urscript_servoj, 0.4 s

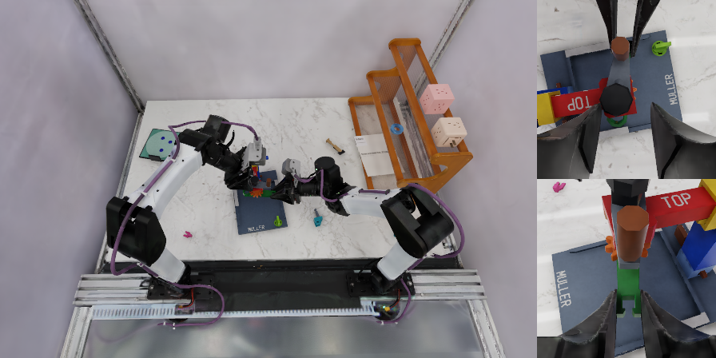R joints 33 94 39 34 -46 -16, 268 14 110, 14 96 -24, 99 -14 0, 20. L joints -23 91 80 -59 44 61, 271 85 183, -5 -74 -67, -100 5 3, 43. Camera -167 28 953, 50 0 -87, -1 -100 -1
servoj([0.5742, 1.6487, 0.6753, 0.5928, -0.8022, -0.2861]) # right
rq_move(197) # right
servoj([-0.4031, 1.5888, 1.4016, -1.0349, 0.7737, 1.0673]) # left
rq_move(128) # left

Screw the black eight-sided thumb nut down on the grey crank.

rq_move(255) # right
servoj([-0.4778, 1.4332, 1.2231, -0.7036, 0.5535, 0.5590]) # left
rq_move(129) # left
